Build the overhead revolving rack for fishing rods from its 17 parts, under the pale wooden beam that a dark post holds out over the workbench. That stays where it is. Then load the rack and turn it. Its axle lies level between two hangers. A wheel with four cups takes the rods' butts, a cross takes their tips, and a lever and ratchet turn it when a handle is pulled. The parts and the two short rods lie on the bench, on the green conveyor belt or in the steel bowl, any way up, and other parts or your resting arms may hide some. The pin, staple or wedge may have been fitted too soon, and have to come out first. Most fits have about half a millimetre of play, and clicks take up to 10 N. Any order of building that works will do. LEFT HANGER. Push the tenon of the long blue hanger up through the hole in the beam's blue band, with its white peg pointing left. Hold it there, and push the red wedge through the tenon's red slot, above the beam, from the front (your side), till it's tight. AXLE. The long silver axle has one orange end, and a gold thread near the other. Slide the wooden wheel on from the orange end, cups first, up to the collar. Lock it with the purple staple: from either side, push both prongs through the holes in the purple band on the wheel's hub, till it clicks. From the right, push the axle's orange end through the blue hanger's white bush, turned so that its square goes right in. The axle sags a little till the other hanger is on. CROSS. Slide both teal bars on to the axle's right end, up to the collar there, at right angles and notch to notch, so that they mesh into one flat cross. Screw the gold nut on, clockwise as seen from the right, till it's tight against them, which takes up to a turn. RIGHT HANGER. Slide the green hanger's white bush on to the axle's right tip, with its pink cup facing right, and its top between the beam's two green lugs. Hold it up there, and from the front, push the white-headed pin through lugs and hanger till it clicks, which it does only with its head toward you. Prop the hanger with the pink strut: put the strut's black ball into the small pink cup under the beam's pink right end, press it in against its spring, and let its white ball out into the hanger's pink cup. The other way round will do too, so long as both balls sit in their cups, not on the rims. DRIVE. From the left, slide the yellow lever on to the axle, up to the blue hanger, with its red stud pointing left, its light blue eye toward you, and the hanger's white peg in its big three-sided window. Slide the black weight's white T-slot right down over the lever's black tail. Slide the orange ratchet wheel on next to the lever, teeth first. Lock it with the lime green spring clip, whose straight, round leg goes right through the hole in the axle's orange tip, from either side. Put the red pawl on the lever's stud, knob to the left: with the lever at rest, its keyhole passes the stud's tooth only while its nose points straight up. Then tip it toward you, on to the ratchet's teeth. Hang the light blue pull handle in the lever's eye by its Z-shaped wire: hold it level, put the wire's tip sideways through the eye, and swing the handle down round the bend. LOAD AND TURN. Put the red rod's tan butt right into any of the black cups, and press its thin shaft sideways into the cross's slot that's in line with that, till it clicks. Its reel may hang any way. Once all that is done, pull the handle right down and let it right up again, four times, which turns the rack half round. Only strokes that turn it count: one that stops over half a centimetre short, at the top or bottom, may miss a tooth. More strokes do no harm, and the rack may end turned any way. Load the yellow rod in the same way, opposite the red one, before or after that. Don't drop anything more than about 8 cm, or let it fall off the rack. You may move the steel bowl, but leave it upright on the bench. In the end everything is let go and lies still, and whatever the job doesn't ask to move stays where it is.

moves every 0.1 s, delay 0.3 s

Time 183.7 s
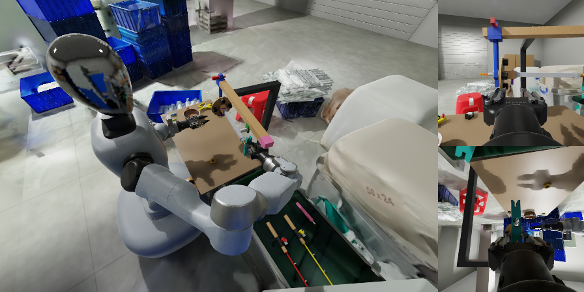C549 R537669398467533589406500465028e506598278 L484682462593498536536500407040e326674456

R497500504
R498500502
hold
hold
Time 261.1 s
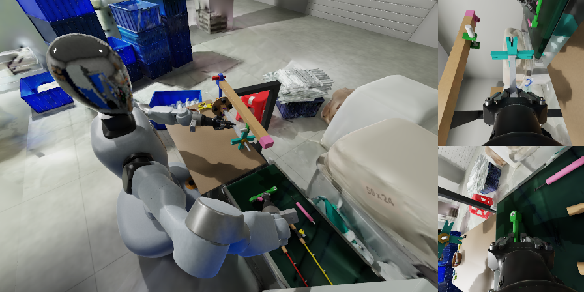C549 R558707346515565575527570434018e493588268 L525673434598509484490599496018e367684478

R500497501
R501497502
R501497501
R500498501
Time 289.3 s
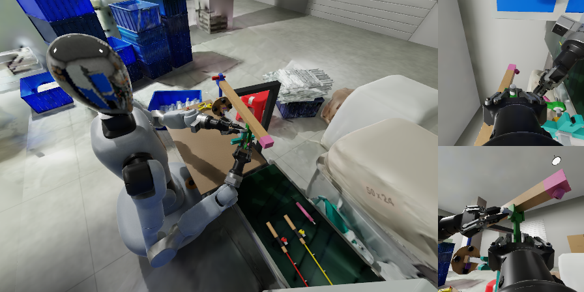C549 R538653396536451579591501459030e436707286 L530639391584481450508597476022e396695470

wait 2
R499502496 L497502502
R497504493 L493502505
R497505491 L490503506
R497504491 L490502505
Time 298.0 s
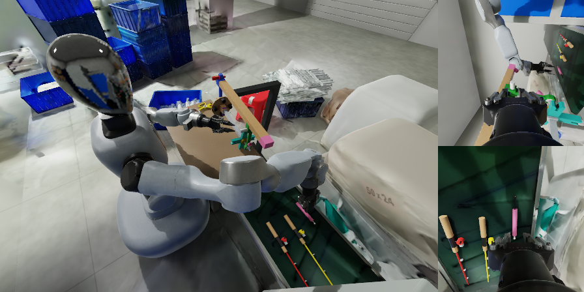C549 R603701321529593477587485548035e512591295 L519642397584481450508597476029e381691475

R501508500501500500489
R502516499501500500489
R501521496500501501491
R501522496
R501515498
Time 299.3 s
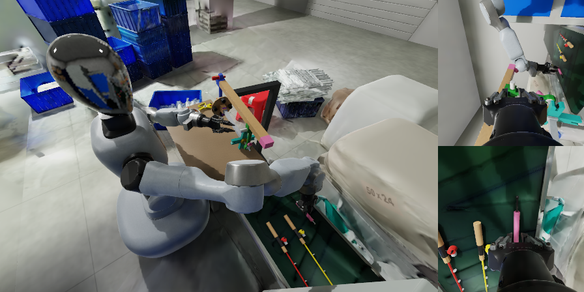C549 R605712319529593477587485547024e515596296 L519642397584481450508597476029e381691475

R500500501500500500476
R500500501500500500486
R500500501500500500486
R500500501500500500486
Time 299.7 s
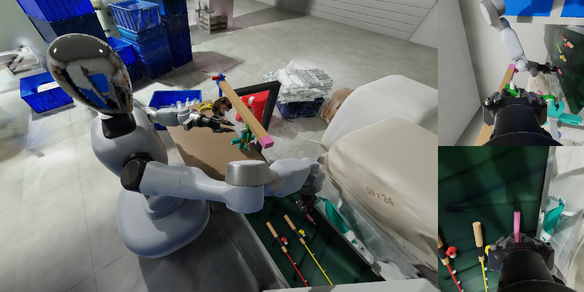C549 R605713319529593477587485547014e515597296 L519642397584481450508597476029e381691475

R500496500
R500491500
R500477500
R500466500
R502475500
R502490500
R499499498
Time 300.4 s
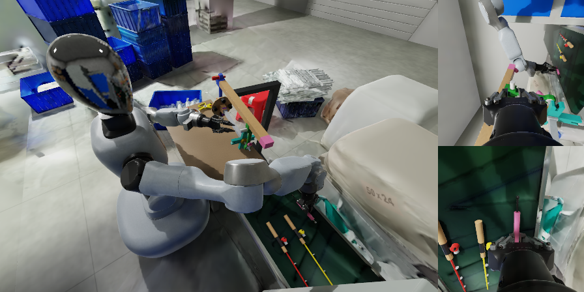C549 R605707320528593477587485547014e514595296 L519642397584481450508597476029e381691475

R499500498
hold
hold
hold
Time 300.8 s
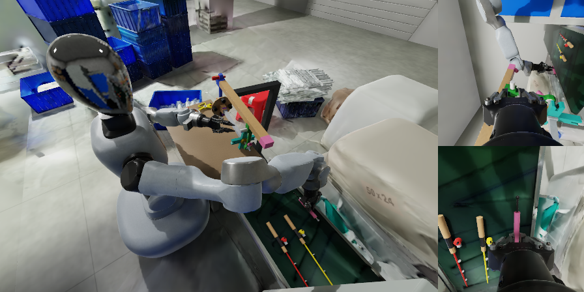C549 R605703320529593477587485547014e512592295 L519642397584481450508597476029e381691475

R493498503504499501490e495497492
R476494515515499505490e484491474
R456485533530498509490e471487454
R443472552540496510490e461490442
R438458565543495508490e458497441
R444453565539495506490e463505451
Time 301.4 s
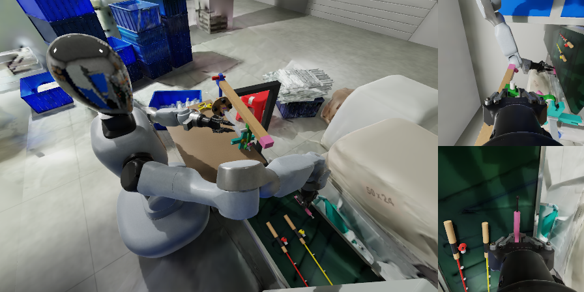C549 R598702325523597492587483546014e508590289 L519642397584481450508597476029e381691475

R462463546527496503490e475507468
R485482519512499501490e489504486
R497495504
hold
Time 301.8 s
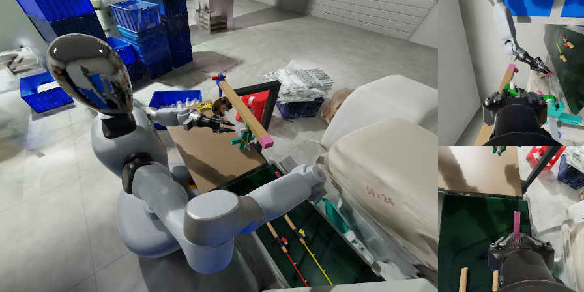C549 R575687350511588546587469539014e495589269 L519642397584481450508597476029e381691475

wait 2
R498500499502502502490e498503496
R490502495508505506490e492510486
R478504492516510513490e483522473
R467505495525513519490e477536463
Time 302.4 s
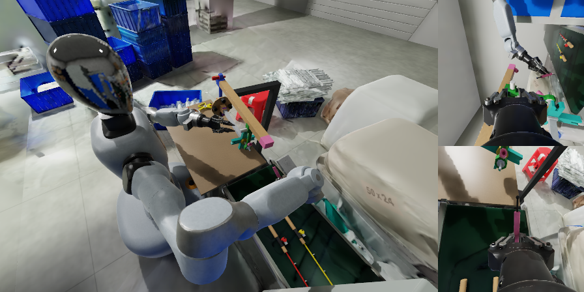C549 R572684353510585552587467537014e492591265 L519642397584481450508597476029e381691475

R460502507532514523490e475550461
R456496523538512527490e476563465
R454485539542509528490e481572474
R457475549544506528490e487577485
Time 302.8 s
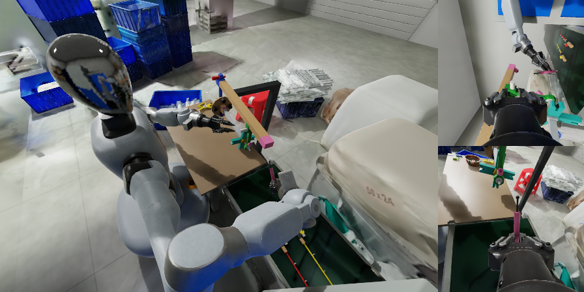C549 R563684352503568573597480515014e486602255 L519642397584481450508597476029e381691475

R459465555543501527490e495577497
R464461554539497525490e503572508
R471461545533496521490e506559513
R478469535525496516490e508543515
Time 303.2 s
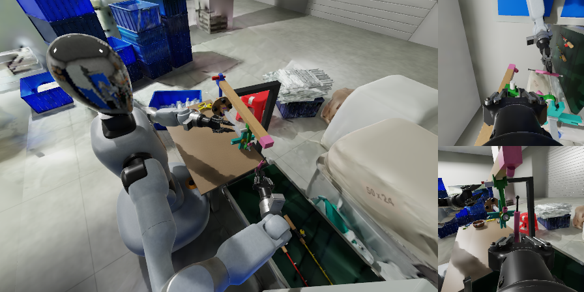C549 R545676368496514599599517501014e479628246 L519642397584481450508597476029e381691475

R486479521515497509490e506525511
R493491509505498503490e503510505
R498497502
hold
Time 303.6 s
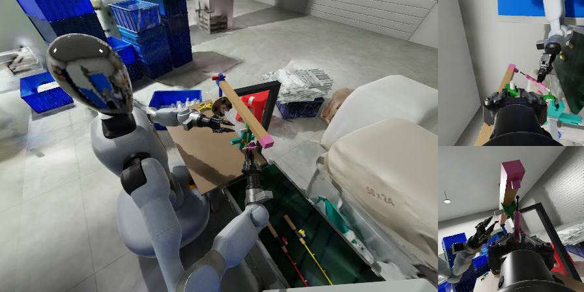C549 R535662385494471595590539517014e481650250 L519642397584481450508597476029e381691475

hold
hold
R501498499
R503497498501501499490
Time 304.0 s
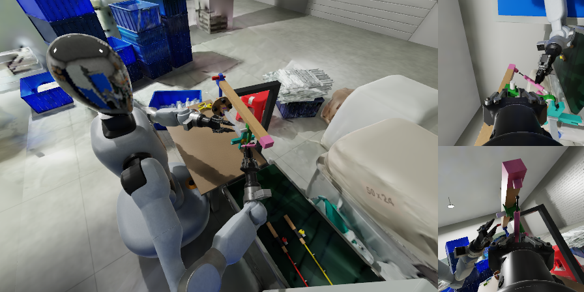C549 R534660386494468595590540519014e482652251 L519642397584481450508597476029e381691475

R504496498
R505496497500501498490
R505496497
R506496496500502498490
R505497497
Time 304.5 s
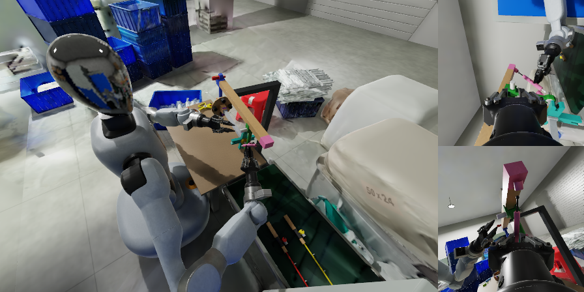C549 R535659386494467594590539519014e482652251 L519642397584481450508597476029e381691475

R504497497
R504498497
R504498497500501499490
R504498497
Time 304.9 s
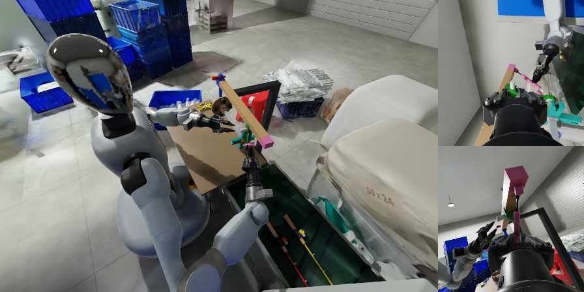C549 R536658385495467594591537518014e482651251 L519642397584481450508597476029e381691475

R504497497
R504496496
R504494495
R504493495
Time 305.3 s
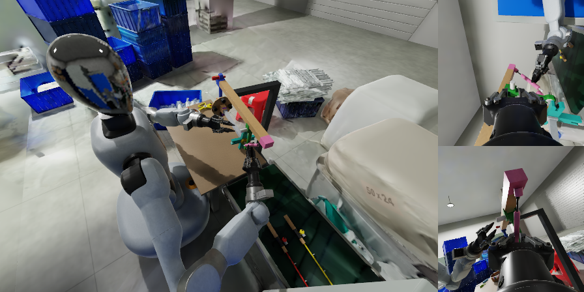C549 R537657384495467594591537518014e482651250 L519642397584481450508597476029e381691475

R504492495
R504494495
R504492494
R505492494
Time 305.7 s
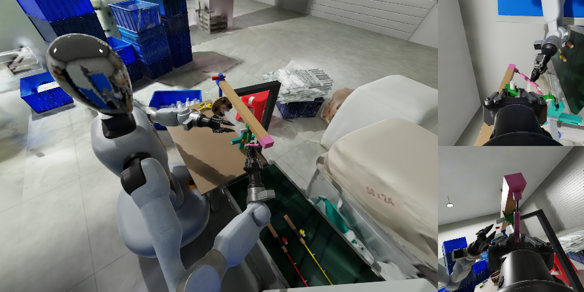C549 R538656383495467594591537517014e481650250 L519642397584481450508597476029e381691475

R505492495
R505491495
R505490494
R505492495
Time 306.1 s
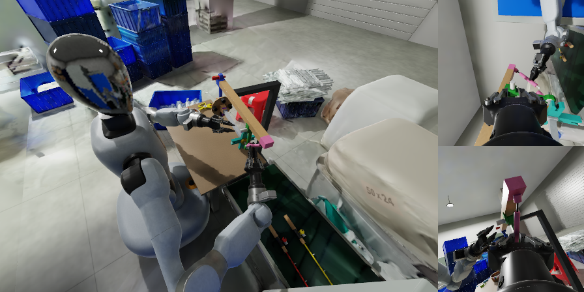C549 R538655382495468595591537518014e481648250 L519642397584481450508597476029e381691475

R504493497
R503494498
R503494498
R503494498
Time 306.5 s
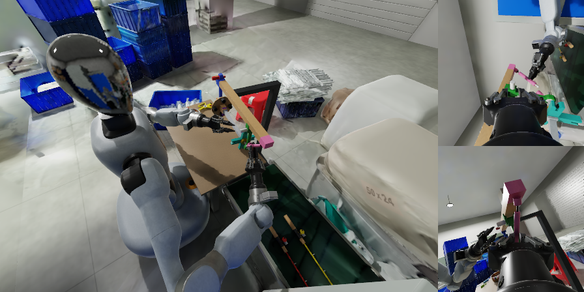C549 R539654381495468595591537518014e481647249 L519642397584481450508597476029e381691475

R503494498
R503495498
R502496498
R501497499
R501498500
R501498499
R503498500502503498490
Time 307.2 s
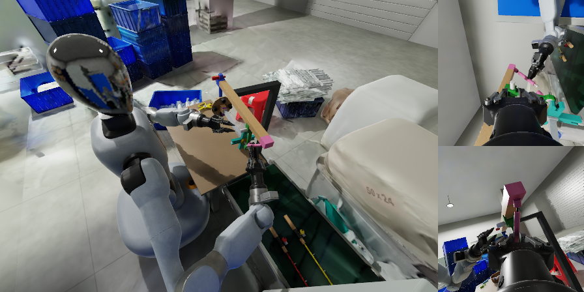C549 R539653380495468594591537517014e481647249 L519642397584481450508597476029e381691475

R505498501502505496490
R506498502503506495490
R506497502503505495490
R506497502503505495490
R507497502503506494490
R504498503502504497490
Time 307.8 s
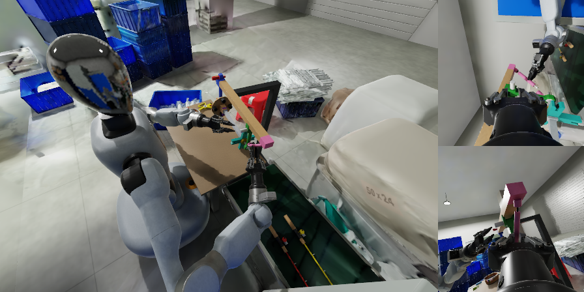C549 R541654381499466594594532513014e481648249 L519642397584481450508597476029e381691475

R501499503
R500501503
R499502503
R499503503
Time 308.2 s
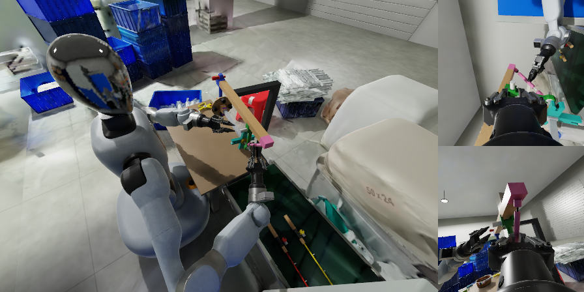C549 R543653382502464593596526508014e481650250 L519642397584481450508597476029e381691475

R499504504
R498504504
R498504504
R498505504
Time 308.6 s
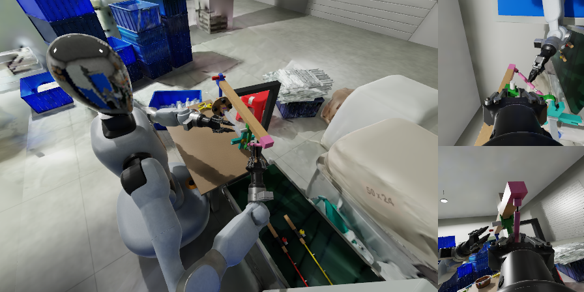C549 R543654382503463593596526508014e481651250 L519642397584481450508597476029e381691475

R498505504
R498504503
R498504502
R498503502
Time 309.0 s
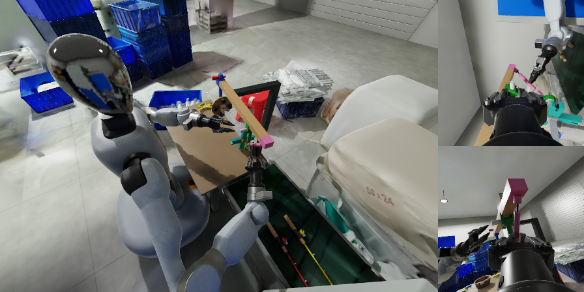C549 R542655383503463593596526507014e481652251 L519642397584481450508597476029e381691475

R498503502
R498503502
R498503502
R499502501
R499502501
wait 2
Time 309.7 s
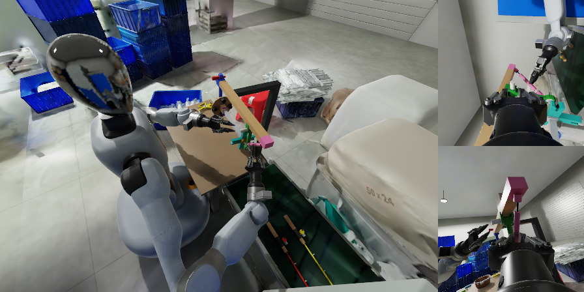C549 R542655384503463593596526507014e481653251 L519642397584481450508597476029e381691475

hold
hold
R500500500500500500520
R500500500500500500520
R500501500500500500517
R499502500500500500505
R499501500
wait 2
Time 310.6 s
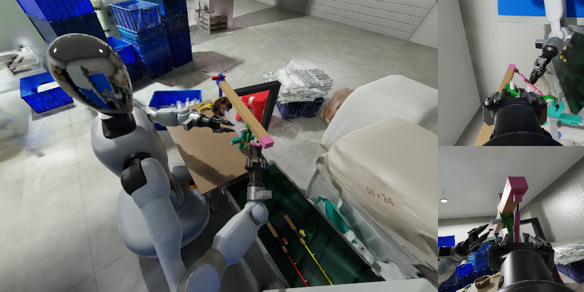C549 R542655384503463593596526507032e481653251 L519642397584481450508597476029e381691475

R500503496
R500504492
R501504489
R502504488
R502505486499500500495
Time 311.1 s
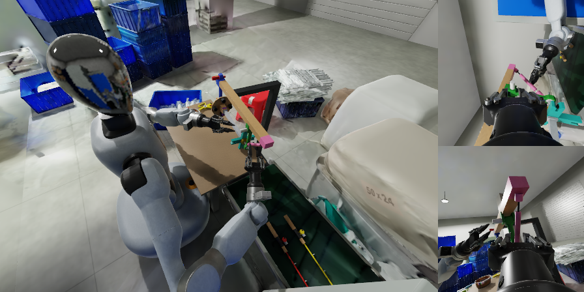C549 R541656383502462593596526508033e481653251 L519642397584481450508597476029e381691475

R502506486499500500495
R502505487
R501504490
R501504492
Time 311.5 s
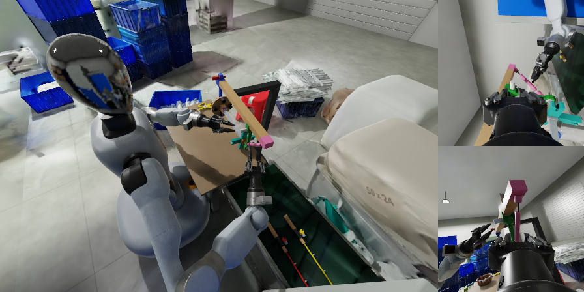C549 R541657379502463593596526508031e480650249 L519642397584481450508597476029e381691475

R501503493
R502503493
R502502493
R502502493
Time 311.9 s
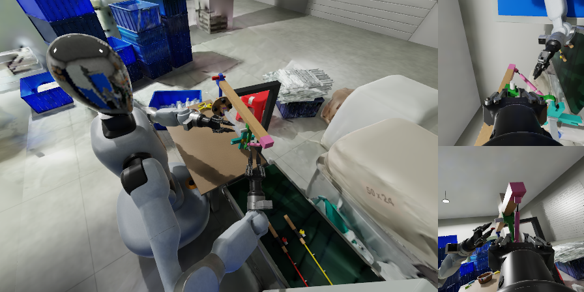C549 R541659375502463593596526508029e480648249 L519642397584481450508597476029e381691475

R501502495
R501501497
R501500498
hold
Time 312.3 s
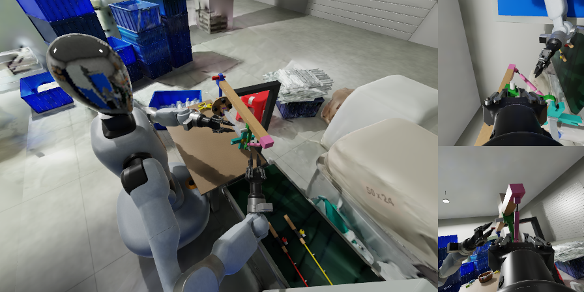C549 R541660373502463593596526508029e479647248 L519642397584481450508597476029e381691475

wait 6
L501504503501499501500e498499501
L502516513503497503500e490494504
L503532528507493505500e479487509
L502548544511489508500e469479513
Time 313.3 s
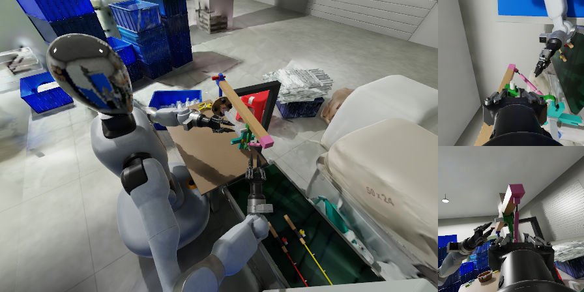C549 R541660372502463593596526508029e479646248 L519642397585481450508597477029e380690475

L499560557514487510500e461471515
L492569568517486512500e456462516
L484574577520486513500e454453516
L474572583523486514500e456444515
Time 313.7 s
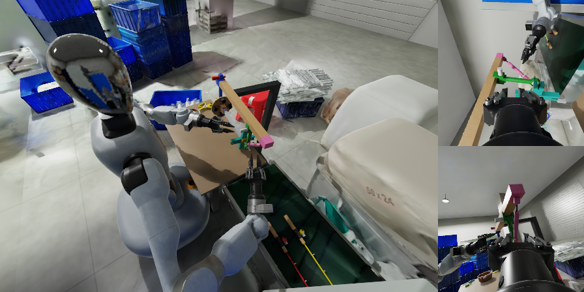C549 R541660372502463593596526508029e479646248 L520657410591494458502599489029e371683479

L466568586526487515500e460435514
L458559586528490515500e468428512
L454549584529492515500e476423509
L452538580530495515500e486420506
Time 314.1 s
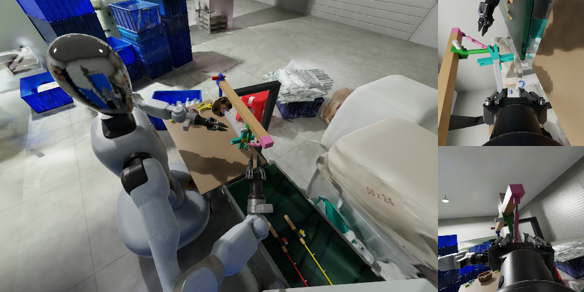C549 R541660372502463593596526508029e479646248 L512685442596521479483597518029e354663485

L454527572530499515500e496420503
L457518565529501514500e505424499
L464509555527503513500e515428498
L471504544524506513500e522434496
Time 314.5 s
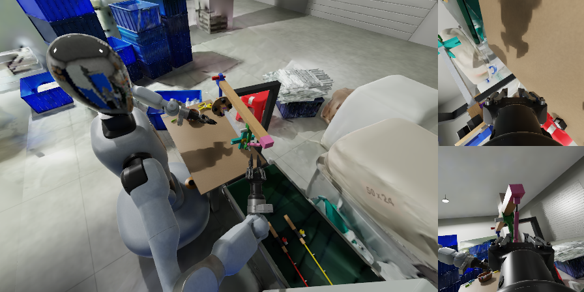C549 R541660372502463593596526508029e479646248 L494703475590544502462575554029e346632489

L478499535521507511500e525444494
L484496527518507509500e525454493
L489497519514507508500e523464494
L494497513511506506500e519475495
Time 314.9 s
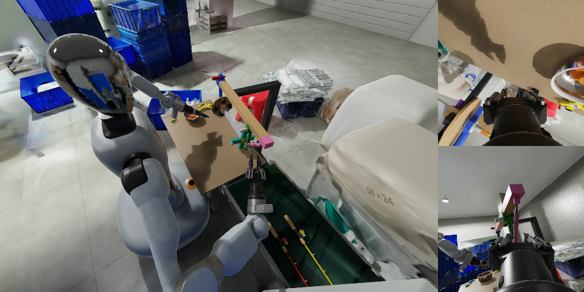C549 R541660372502463593596526508029e479646248 L480706495581556516455542579029e351604488

L497498508507503503500e512486497
L499500503e505495499
hold
hold
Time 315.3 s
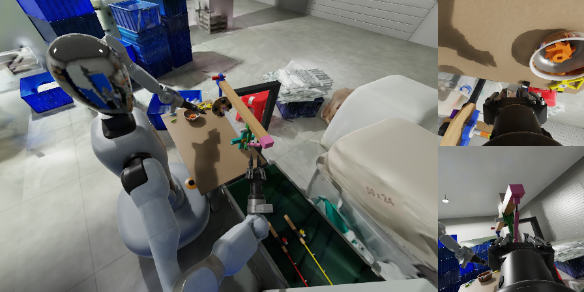C549 R541660372502463593596526508029e479646248 L476705502577560520459522589029e359590485

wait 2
L494510528501495505500e506501503
L478528585505483517500e519504509
L465534624507474524500e529509513
L472520600506479518500e525509512
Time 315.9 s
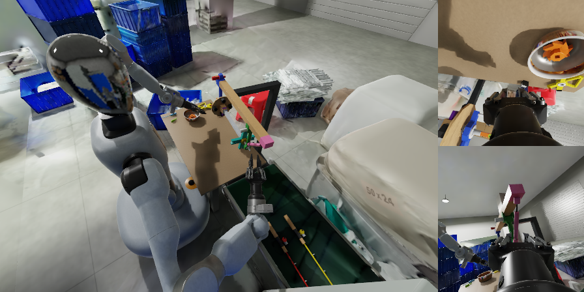C549 R541660372502463593596526508029e479646248 L475706504576561522458520588029e362589486

L489506547503491507500e512505506
L498501511
hold
hold
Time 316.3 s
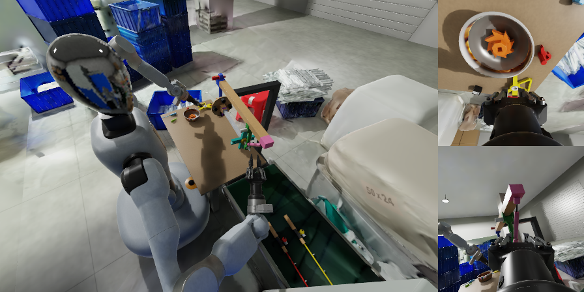C549 R541660372502463593596526508029e479646248 L464716541549575544433501574029e369592489

hold
L501506501500499500495
L503512502500499500495
L503513502
L503513503
L504513503
